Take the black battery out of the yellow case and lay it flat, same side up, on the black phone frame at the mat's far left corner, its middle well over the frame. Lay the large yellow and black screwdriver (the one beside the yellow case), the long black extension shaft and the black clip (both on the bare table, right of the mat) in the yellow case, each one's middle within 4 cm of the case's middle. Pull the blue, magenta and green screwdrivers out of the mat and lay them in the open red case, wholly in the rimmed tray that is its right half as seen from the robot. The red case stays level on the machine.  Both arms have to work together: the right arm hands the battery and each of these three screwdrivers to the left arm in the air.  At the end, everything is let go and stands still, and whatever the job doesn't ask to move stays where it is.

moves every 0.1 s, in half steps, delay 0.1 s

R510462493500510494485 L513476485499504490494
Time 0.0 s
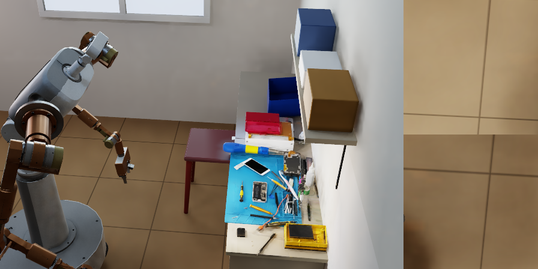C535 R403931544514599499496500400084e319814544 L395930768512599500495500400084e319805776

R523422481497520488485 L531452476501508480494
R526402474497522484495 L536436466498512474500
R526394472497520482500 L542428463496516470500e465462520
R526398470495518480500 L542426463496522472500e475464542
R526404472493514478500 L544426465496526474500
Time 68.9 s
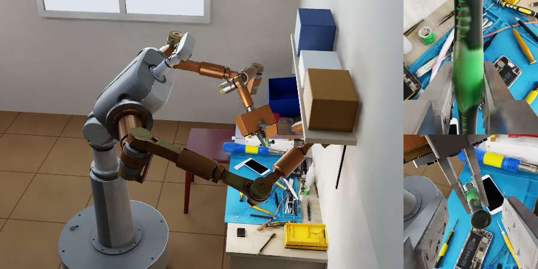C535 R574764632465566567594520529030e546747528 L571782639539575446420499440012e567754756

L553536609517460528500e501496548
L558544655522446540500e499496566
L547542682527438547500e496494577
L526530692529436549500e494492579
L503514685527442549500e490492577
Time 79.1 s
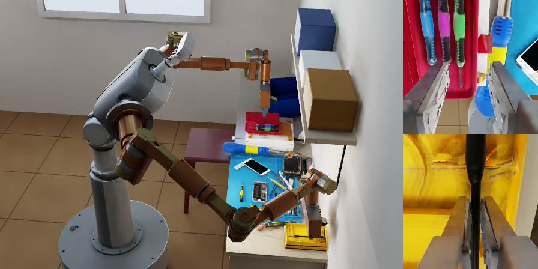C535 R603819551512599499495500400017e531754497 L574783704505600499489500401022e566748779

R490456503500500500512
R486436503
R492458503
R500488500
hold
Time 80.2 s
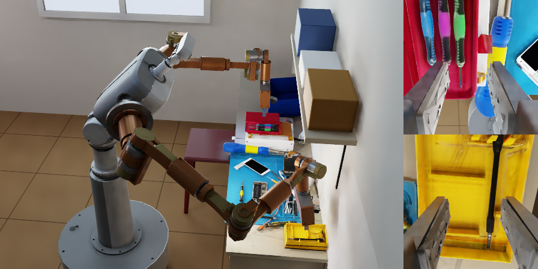C535 R596811558519598499503498400029e530749493 L574783704505600499489500401022e566748779

R412516561503474486500e483478470
R405520554503474490500e483480472
R413518539503480494500e486484479
R442510522504488498500e490490485
R477504508e495496494
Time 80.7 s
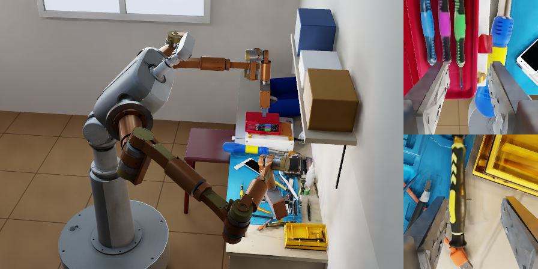C535 R573815572528596507524500403029e526745487 L574783704505600499489500401022e566748779

hold
hold
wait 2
R509516505500504500500e505510510
R524550516500508500500e513528527
R524558520500508500500e515534531
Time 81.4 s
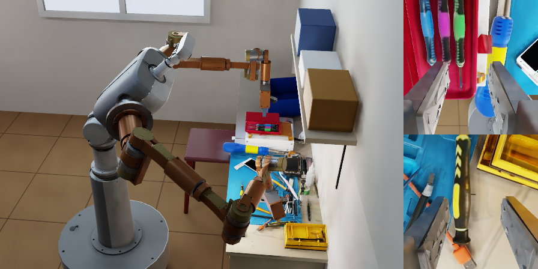C535 R575817572529595506522500402029e526745487 L574783704505600499489500401022e566748779

R509532511e508518517
R500508504
hold
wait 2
R500500502500500500493
R500502504500500500493
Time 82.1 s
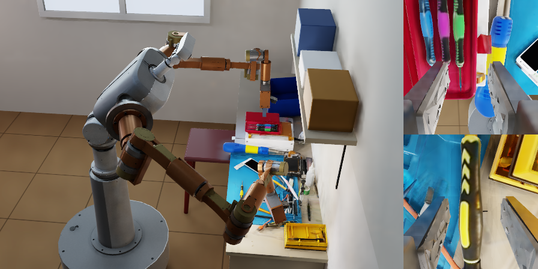C535 R577823574529596505519500402024e528749491 L574783704505600499489500401022e566748779

hold
hold
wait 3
R498500502
hold
hold
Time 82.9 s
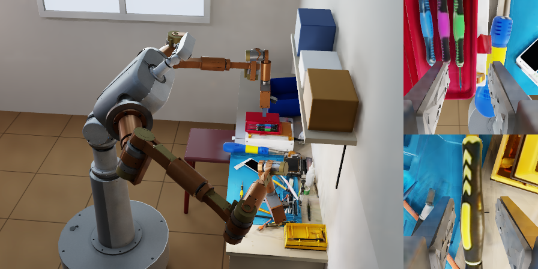C535 R577823574529596505519500402022e528749491 L574783704505600499489500401022e566748779

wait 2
R500502500
R500504500
R500504500
R500504500
R500506500
R500506500
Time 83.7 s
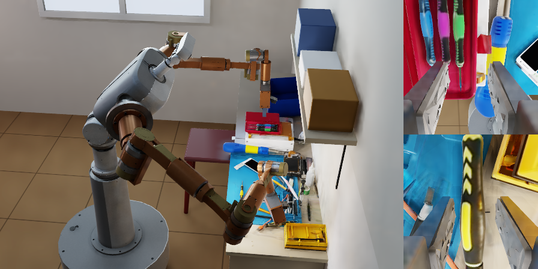C535 R577825574529596505519500402022e528749491 L574783704505600499489500401022e566748779

R500504500
R502502500
R502504500
R500504500
R500506500
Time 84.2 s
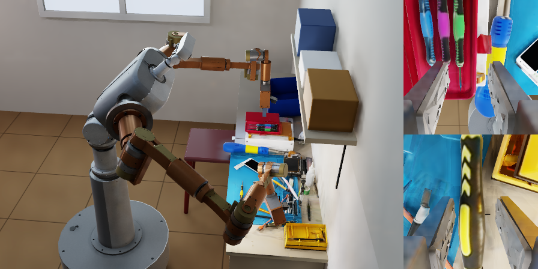C535 R577826574529596505519500402022e528750491 L574783704505600499489500401022e566748779

R500506500
R500504500
R500504500
R500504502
hold
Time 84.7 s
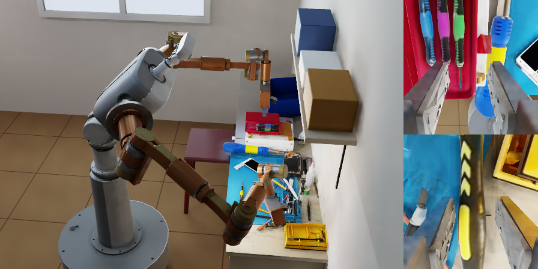C535 R577827574529596505519500402022e528750491 L574783704505600499489500401022e566748779

hold
hold
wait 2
R500500500500500500485
R500500500500500500485
R500500500500500500493
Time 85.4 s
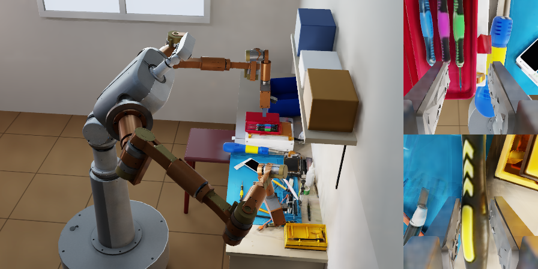C535 R577827574529596505519500402015e528750491 L574783704505600499489500401022e566748779

R500500500500500500493
R500500500500500500493
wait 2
R500486500
R500472500
R510438499500516500490
R518410498500532500490
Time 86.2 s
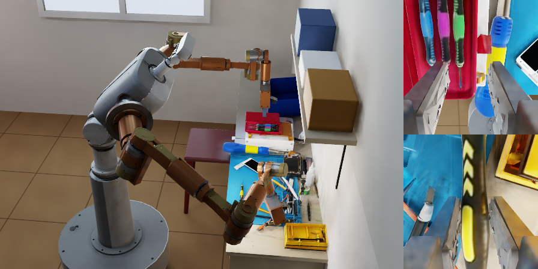C535 R577822573528596503514499401015e528749492 L574783704505600499489500401022e566748779

R514440503500520498490
R504482504
hold
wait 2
R539496464502506498490e488498481
R605486385501518492490e465492449
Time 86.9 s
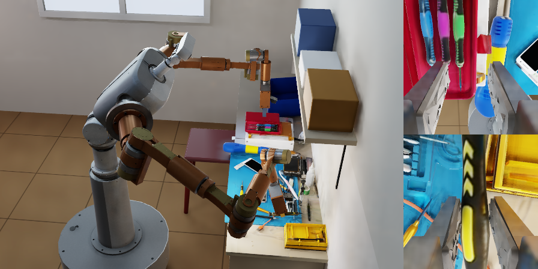C535 R581813573530595502505500400015e529745492 L574783704505600499489500401022e566748779

R614484358499522490490e458490444
R555492420500512496490e477494470
R508498481
hold
hold
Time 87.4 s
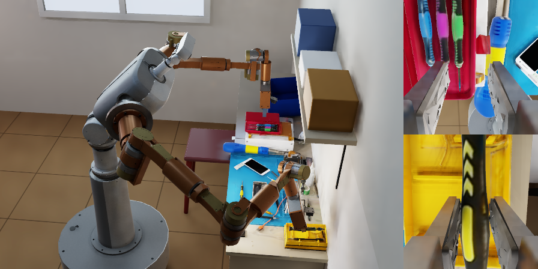C535 R595811553533594497494499400015e524744485 L574783704505600499489500401022e567748779

hold
R502518504e500508504
R507548507e503522508
R505556508e501524510
R500530502e500514504
R500506500
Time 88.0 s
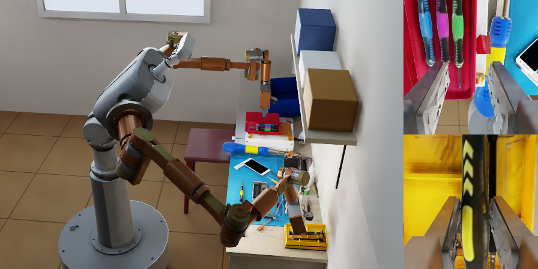C535 R596819554533594498495500400015e524747486 L574783704505600499489500401022e567748779

hold
hold
hold
R498490502500500500540
R494478503500500500540
R490456503500500498531
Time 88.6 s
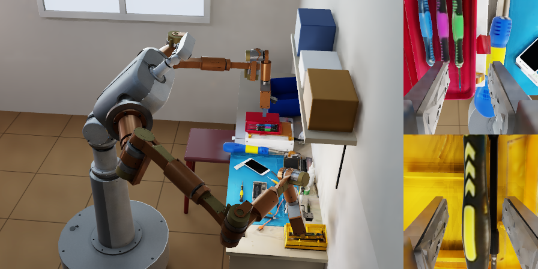C535 R596818555533594498495500400042e525747486 L574783704505600499489500401022e567748779

R484436504500500500508
R492458503
R500486502
hold
hold
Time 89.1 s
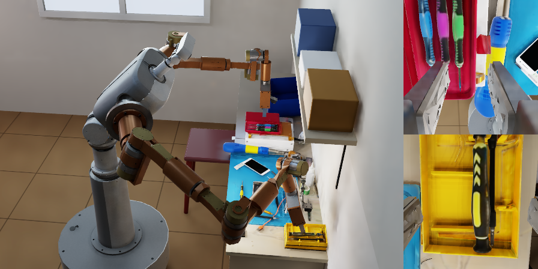C535 R594809556534594499495500400061e525743485 L574783704505600499489500401022e566748779

hold
R471508513502498504500e498500496
R393524537504498516500e493502493
R306536554505496530500e489502489
R259536545502494538500e486502485
R271526517498496536500e489502487
R345512502496496524500e491502491
